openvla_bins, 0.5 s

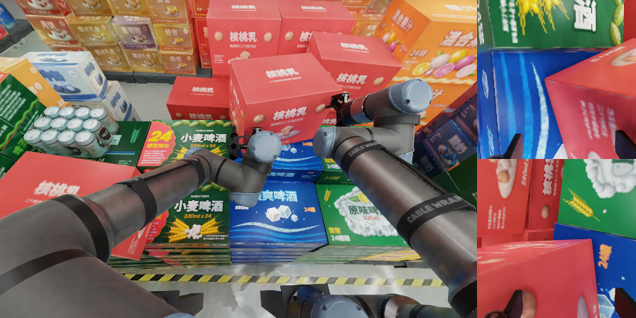R 342 -149 708, -11 -5 99, 10 99 6, 88. L 63 -45 743, 0 -5 100, 4 -100 -5, 87. Camera 1671, 2 -56 -83

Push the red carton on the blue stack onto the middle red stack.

128 128 128 128 128 128 255 125 135 108 128 128 116 255
